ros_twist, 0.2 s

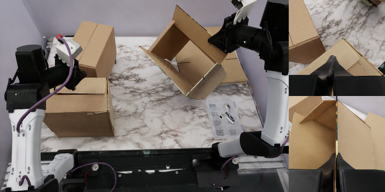R 288 -210 463, 76 54 -37, 56 -83 -6, 3. L 246 219 346, 69 -59 -42, -65 -76 0, 0. Camera -193 53 933, 50 -6 -86, -5 -100 4

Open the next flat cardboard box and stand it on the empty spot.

right_twist: {linear: {x: -0.073, y: 0.105, z: -0.001}, angular: {x: -0.01, y: -0.02, z: 0.46}}
right_gripper: {position: 0.000}
left_twist: {linear: {x: 0.000, y: 0.000, z: 0.000}, angular: {x: 0.00, y: 0.00, z: 0.00}}
left_gripper: {position: 0.000}
